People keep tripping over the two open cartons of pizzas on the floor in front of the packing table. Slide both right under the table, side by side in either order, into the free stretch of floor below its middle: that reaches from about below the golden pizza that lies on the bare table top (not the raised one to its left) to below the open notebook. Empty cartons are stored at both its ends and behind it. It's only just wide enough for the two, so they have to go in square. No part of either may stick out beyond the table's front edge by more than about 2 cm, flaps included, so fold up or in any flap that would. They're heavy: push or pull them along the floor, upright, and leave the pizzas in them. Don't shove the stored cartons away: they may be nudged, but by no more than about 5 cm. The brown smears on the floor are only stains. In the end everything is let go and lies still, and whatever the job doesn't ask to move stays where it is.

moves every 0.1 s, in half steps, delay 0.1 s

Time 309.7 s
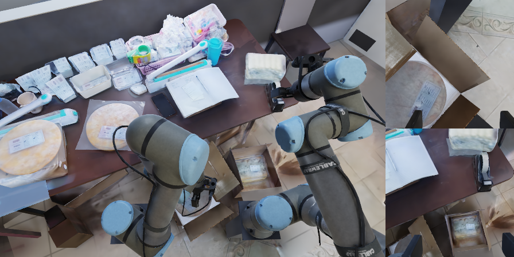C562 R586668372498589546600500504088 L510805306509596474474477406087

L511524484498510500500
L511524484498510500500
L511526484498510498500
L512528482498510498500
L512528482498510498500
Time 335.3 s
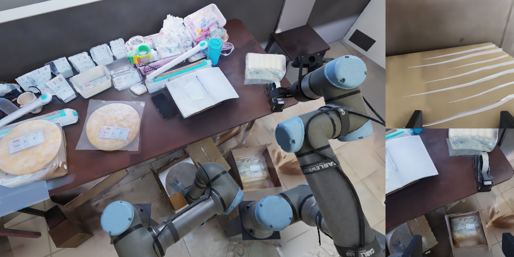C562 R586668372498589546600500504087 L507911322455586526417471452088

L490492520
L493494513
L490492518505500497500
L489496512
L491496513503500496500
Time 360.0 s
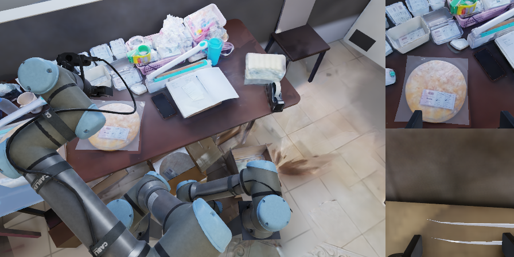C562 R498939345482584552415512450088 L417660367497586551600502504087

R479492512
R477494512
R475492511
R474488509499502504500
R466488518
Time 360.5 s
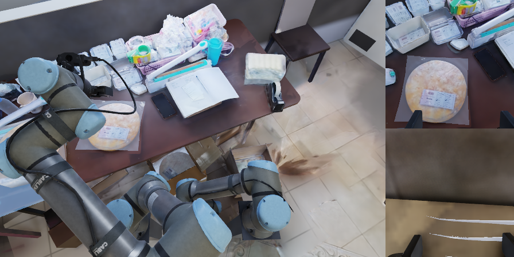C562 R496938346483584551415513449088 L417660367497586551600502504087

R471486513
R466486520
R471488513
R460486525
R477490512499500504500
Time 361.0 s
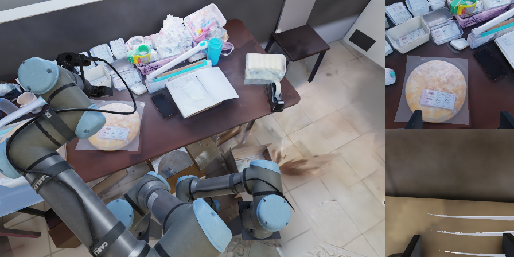C562 R494937349482584551414512450088 L417660367497586551600502504087

R477488512
R468486518
R500500500500500500500
R500500500
R516500483
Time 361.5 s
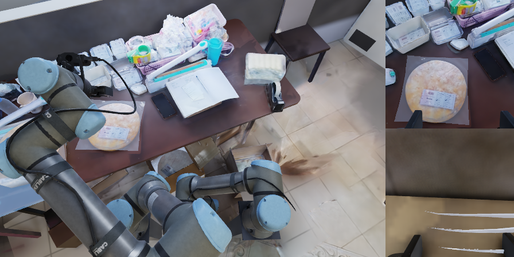C562 R493936350482585550414511450088 L417660367497586551600502504087

R509496487
R504498493
hold
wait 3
R491496502498500498500
R484494507
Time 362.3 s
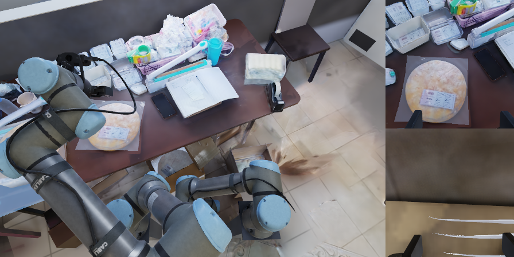C562 R494936348482585550414511450088 L417660367497586551600502504087

R480490510
R480492510
R484494509
R488500510
R490500508498500500500
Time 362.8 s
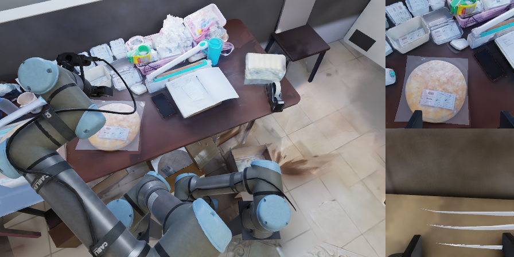C562 R491935349483585549415512449088 L417660367497586551600502504087

R490498510
R490494510
R485496515
R486494511
R481492513
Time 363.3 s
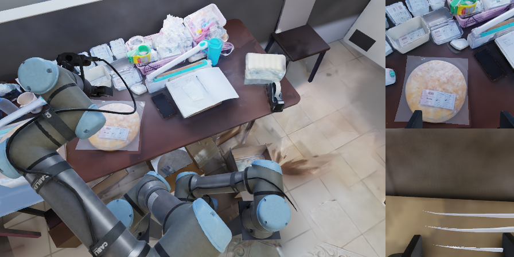C562 R492936350484586548415512449088 L417660367497586551600502504087

R482494519
R500500500500500500500
R500500500
R509496483
R514498480
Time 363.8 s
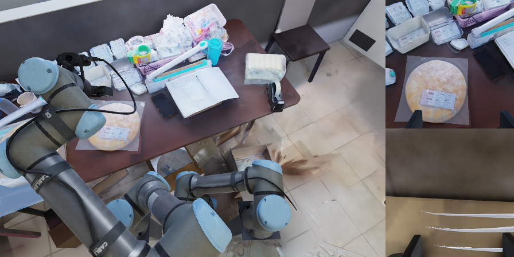C562 R491936350484586548415512449088 L417660367497586551600502504087

R511498486
R503500494
hold
hold
R513500494488502489500
R522502490473504480500
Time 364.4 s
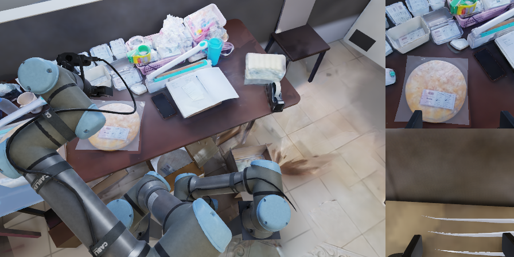C562 R493935348484587548415513449088 L417660367497586551600502504087

R527502489463506472500
R522502490462506474500
R513500498477504483500
R499500504491502492500
R490500510
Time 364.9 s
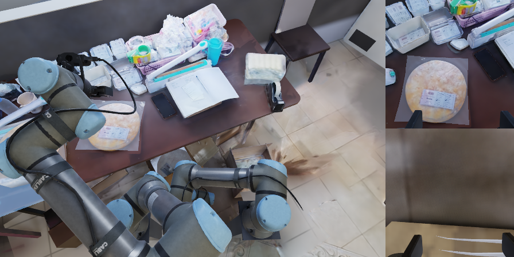C562 R498936346502596527415516449088 L417660367497586551600502504087

R490498510
R488498510
R488498510
R487498512
R489498512
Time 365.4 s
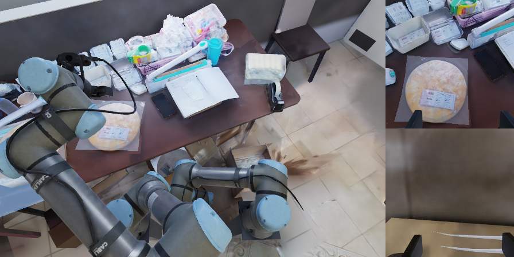C562 R497936348502596528416517449088 L417660367497586551600502504087

R487500512
R487500512
R487502512
R492502511
R488502510
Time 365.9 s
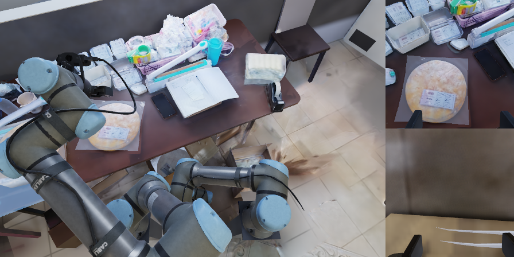C562 R496937351502596528415516449088 L417660367497586551600502504087

R492502511
R492502511
R494502511
R494502511
R491500515502500498500
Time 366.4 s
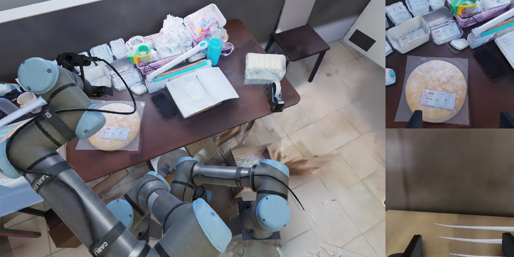C562 R495937352502596527416516449087 L417660367497586551600502504087

R489496514
R487494514
R478492520
R479494524
R476492520
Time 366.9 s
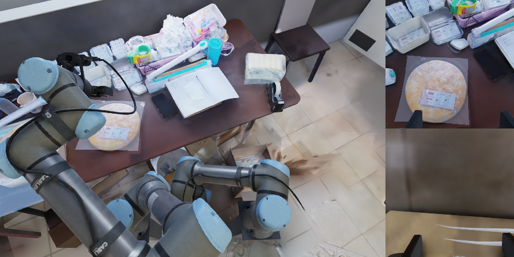C562 R496938353504596528416518449087 L417660367497586551600501504087

R472494527
R480494517
R468492528
R470494529
R478494516
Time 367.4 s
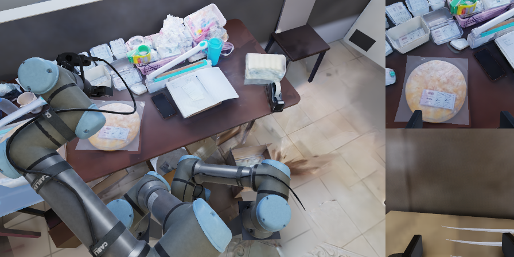C562 R495938355504596528416518449087 L417660367497586551600501504087

R468494530
R482494517
R470494527
R482494517
R470492529
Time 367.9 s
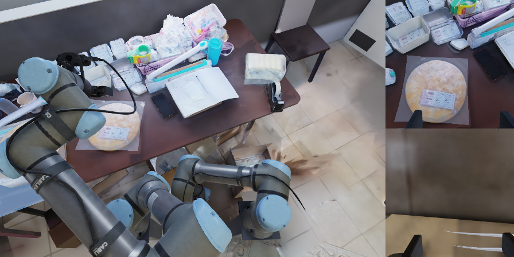C562 R494938356504596528416518449087 L417660367497586551600501504087

R470494529502500500500
R478494518
R470494527
R480494517
R471494525
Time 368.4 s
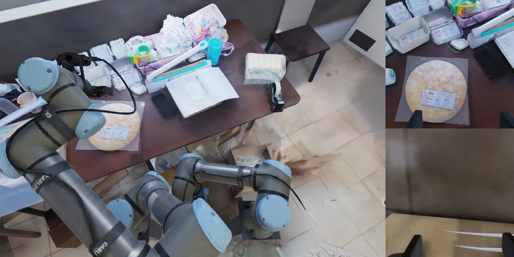C562 R492938359505596528416519449087 L417660367497586551600501504087

R500500500500500500500
R500500500
R511500488
R508500491
hold
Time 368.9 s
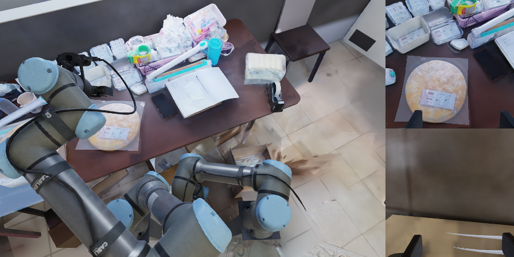C562 R492938359505596528416519449087 L417660367497586551600501504087

hold
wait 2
R499498504515496509500
R502498511527492518500
R504500513538488524500
R503500515536488523500
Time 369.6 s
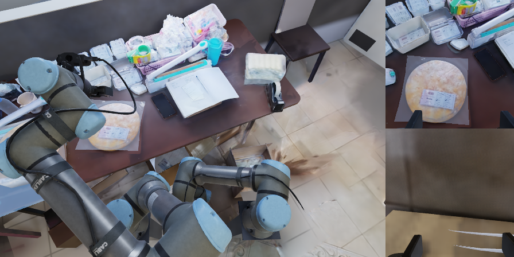C562 R493938360498593538417519448087 L417660367497586551600501504087

R500502512524492513500
R500502512509496506500
R496502511
R497502514500498500500
R497502514
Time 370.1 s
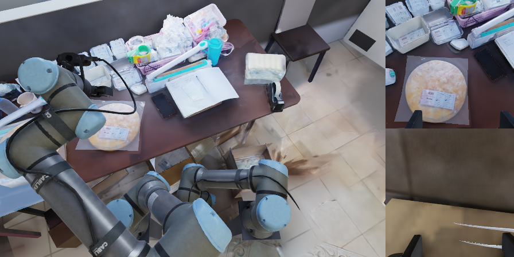C562 R493938363488586549418519447087 L417660367497586551600501504087

R499504514500496498500
R499498516
R497496518
R493494523502496500500
R490494531502494500500
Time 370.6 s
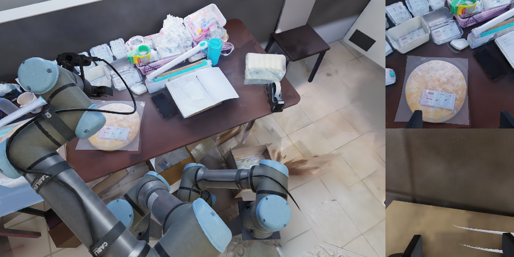C562 R494939364489587549419520445088 L417660367497586551600501504087

R500500500500500500500
R500500500
R502502478
R498502489
R500500492
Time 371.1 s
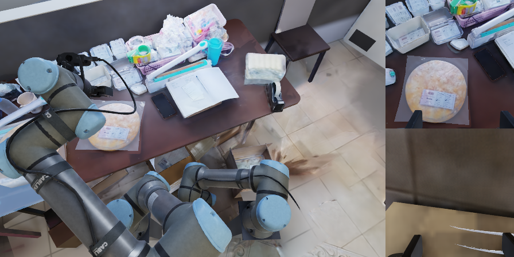C562 R494939364488587548419520445088 L417660367497586551600501504087

hold
hold
hold
hold
R511500506499502496500
R522500512498502491500
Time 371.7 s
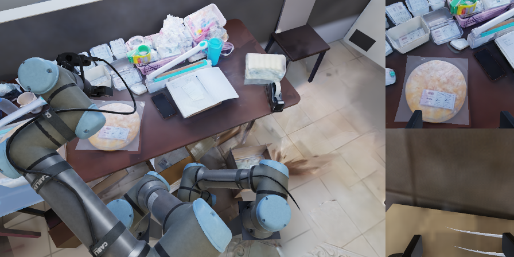C562 R494939363489587548419520445088 L417660367497586551600501504087

R529500518496504489500
R527500518496504489500
R527500518496504489500
R527500518496504489500
R527500518496504491500
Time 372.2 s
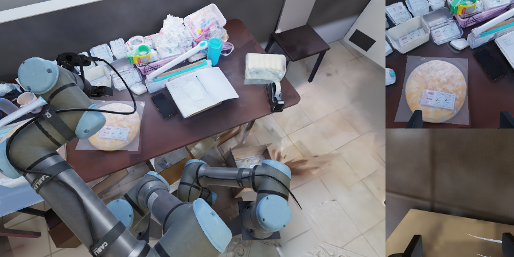C562 R501940367497589546419525447088 L417660367497586551600501504087

R527500518498504491500
R529502518498504489500
R529500518498504489500
R529500518496504489500
R529500518496504489500
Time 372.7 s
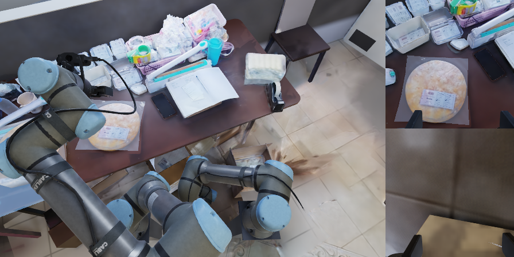C562 R508940370506589544420531449088 L417660367497586551600501504087

R527502518496504489500
R529500518496504489500
R527500518496504489500
R527500520496504489500
R526500521496504489500
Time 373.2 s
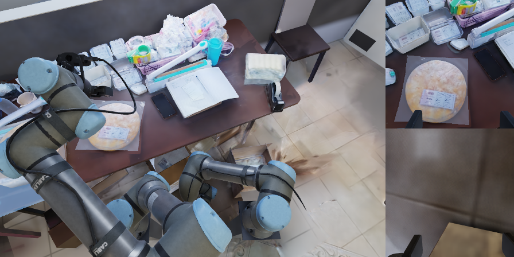C562 R515940374515590541421536450088 L417660367497586551600501504087

R522500523498504491500
R510498522499502494500
R498498520
R495496517
R495496515500498500500
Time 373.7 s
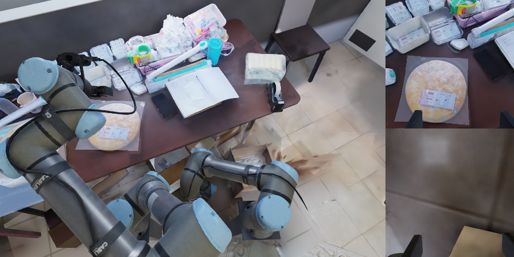C562 R519941378521590539422540451088 L417660367497586551600501504087

R497494514
R495494513500496500500
R495492513
R497494514502498498500
R497494516502498498500
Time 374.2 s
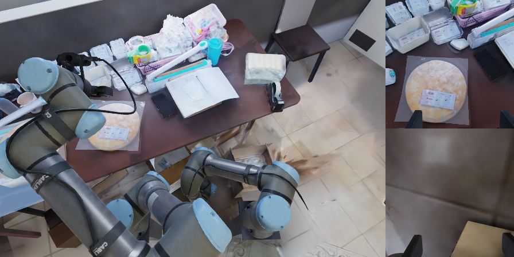C562 R518940380520589540424540449088 L417660367497586551600501504087

R499496516
R497496516500496500500
R497496518
R492494521502496500500
R492496529
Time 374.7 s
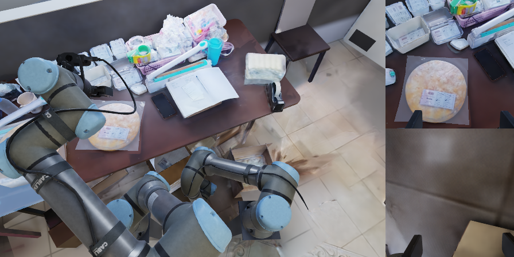C562 R519939382521589540425541448088 L417660367497586551600501504087

R492496519502496498500
R492496519
R494496519502496500500
R492494519
R489492522504496501500
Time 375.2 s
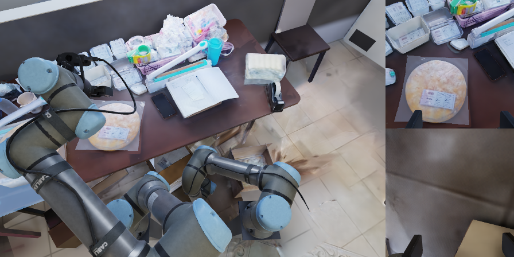C562 R519939385521589541427542447088 L417660367497586551600501504087

R490494533504494501500
R492496521
R492498519502498500500
R492496519
R492494519502496498500
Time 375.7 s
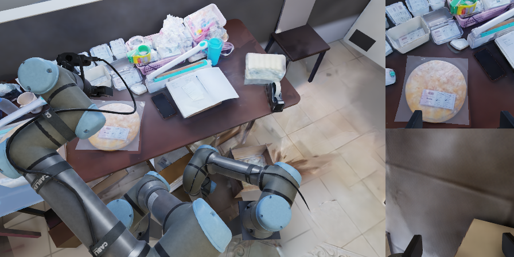C562 R519939388521588543429544445088 L417660367497586551600501504087

R490492520
R488494530
R489492522502498500500
R488494532502496498500
R489492522504496501500
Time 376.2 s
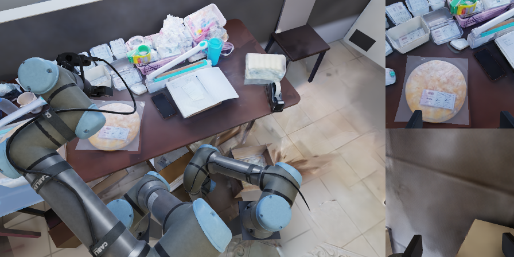C562 R519938390521587544430545444088 L417660367497586551600501504087

R488494538504494499500
R491494523
R488494540504494499500
R497498518
R494496519502496498500
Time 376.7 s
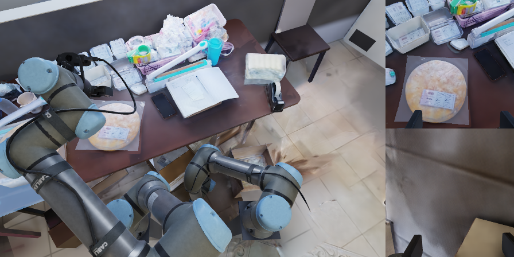C562 R518938394521586546432546443088 L417660367497586551600501504087

R494494519
R492494519502496500500
R492494521502496500500
R490494520
R492494519502496500500
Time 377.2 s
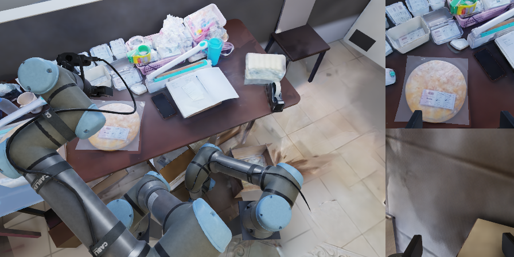C562 R518937397520586547435548441088 L417660367497586551600501504087

R492496521
R488496528502496500500
R492498521502496498500
R492496519
R487494526504496499500
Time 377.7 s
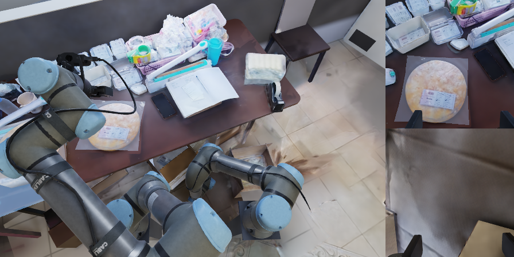C562 R518937400520585548436549440088 L417660367497586551600501504087

R493496517502496500500
R486494530
R495496517502496500500
R488494528
R488496532502494498500
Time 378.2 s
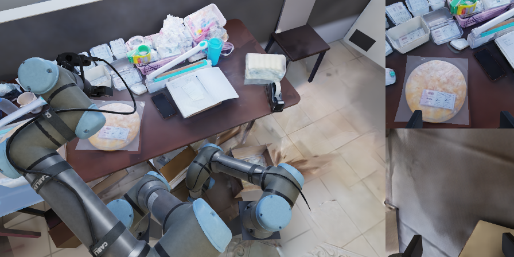C562 R517937403519585550438550439088 L417660367497586551600501504087

R492496519
R492496519502496498500
R482492529502494498500
R483494535502494498500
R492494519
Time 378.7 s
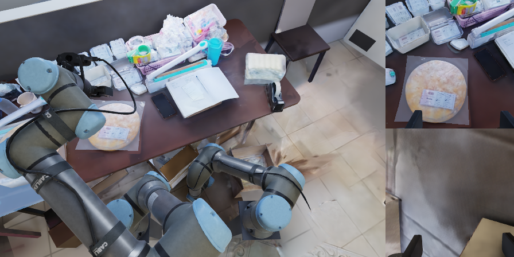C562 R517936406519584551441551438088 L417660367497586551600501504087

R486494528502494500500
R493494517
R486494528
R496498511502498498500
R489496524
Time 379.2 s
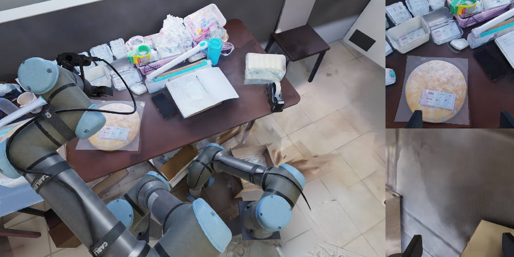C562 R516936409518583552442552437088 L417660367497586551600501504087

R495498513
R491494515
R487496524502496500500
R495498513
R493498513
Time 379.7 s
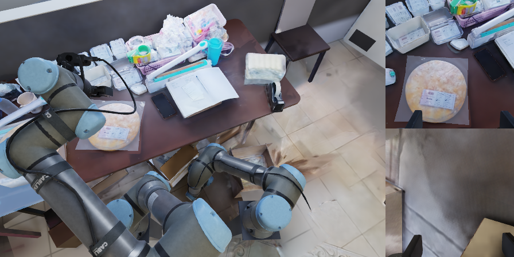C562 R516936411518583553444553436088 L417660367497586551600501504087

R494496511
R489494516502498500500
R490494518
R494496511
R488494522
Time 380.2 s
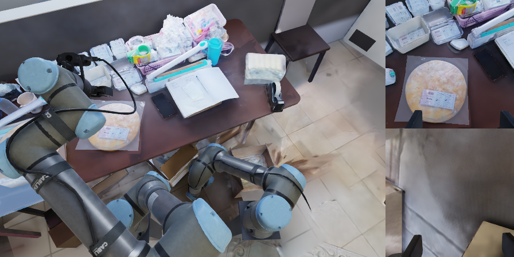C562 R516936412518583553444553436088 L417660367497586551600501504087

R494496511
R488496520502498500500
R494496511
R491498517
R494496511502498498500
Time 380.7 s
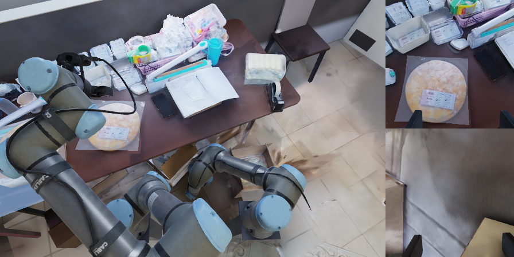C562 R515936413517582554445554436088 L417660367497586551600501504087

R490496518
R496498507
R495498505
R495498503
R495496503
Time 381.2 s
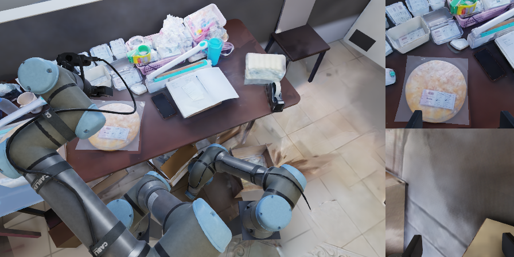C562 R515936415518582555446555436088 L417660367497586551600501504087

R495496503
R500500500
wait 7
R502502500498498500500
R502504500496494499500
R506506501492488498500
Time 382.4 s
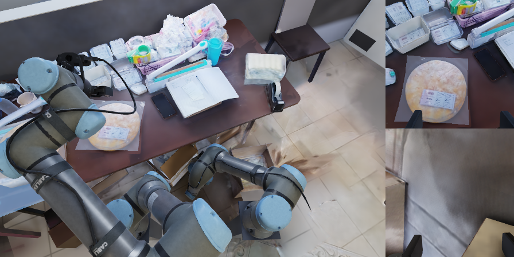C562 R515936415517582555447554435088 L417660367497586551600501504087

R508510502488482498500
R512512502484476497500
R509512504484470497500
R509510506484466499500
R509508506484460501500
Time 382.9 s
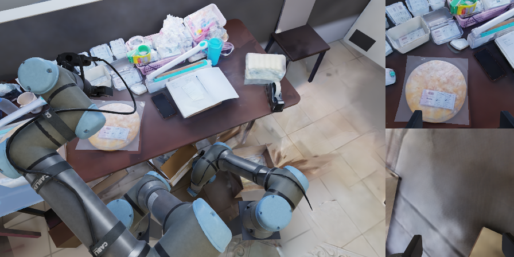C562 R516938415509587549460548422088 L417660367497586551600501504087

R511506506485456501500
R509500508489452504500
R507496507491450504500
R507492507495448505500
R506488509499448506500
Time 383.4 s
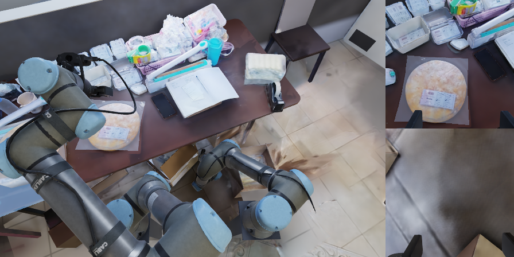C562 R518939416491591540490539408088 L417660367497586551600501504087

R506482509503450507500
R508480510505454507500
R507478507507456507500
R506478509509460508500
R505478507509464506500
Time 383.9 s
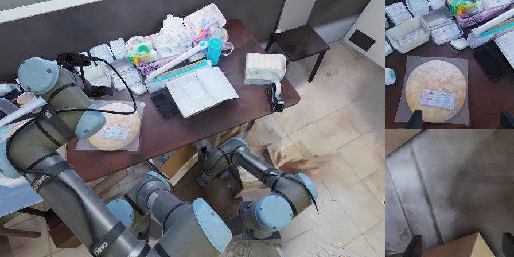C562 R520935418472589535522542412088 L417660367497586551600502504087

R504480509509472506500
R505484505507480504500
R503490505506488503500
R502496500502494500500
hold
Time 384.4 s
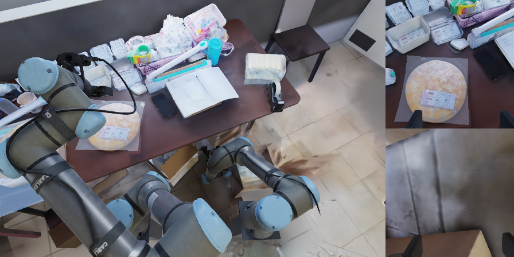C562 R520932419463586535536548420088 L417660367497586551600502504087

hold
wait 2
R492500509500496500500
R468496526500480500500
R437490551501462504500
R418480563503448507500
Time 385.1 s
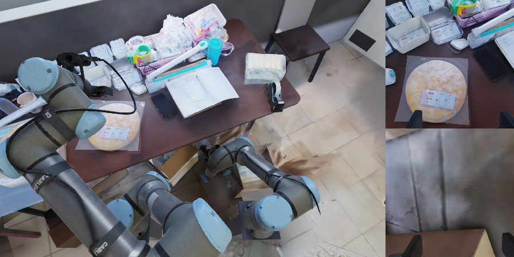C562 R517932421460586532542548423088 L417660367497586551600502504087

R413468570506448509500
R428466555507454507500
R452472537505468507500
R481488515501484504500
hold
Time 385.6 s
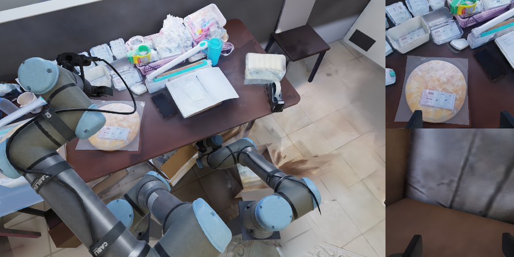C562 R501925434446582519562554443088 L417660367497586551600502504087

R503504496
R501504496
R501504496
R500502498
hold
